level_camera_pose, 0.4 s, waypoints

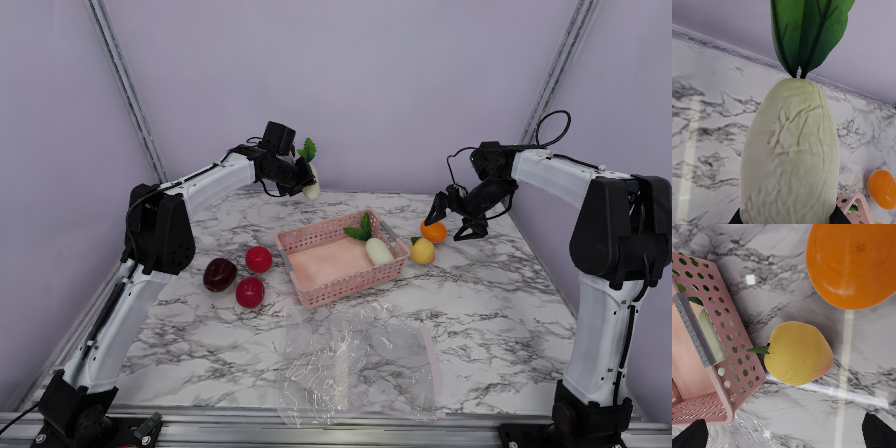R 277 522 601, -47 87 15, 88 48 -5, 92. L -64 499 761, 47 64 61, 81 -59 0, 36. Camera 648, 1 65 76, 100 -2 0
R569630400453587515588548495092 L484625440547564561581441500036

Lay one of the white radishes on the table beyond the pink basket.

R569631400453587515588548495093 L485652442544575550584446508033
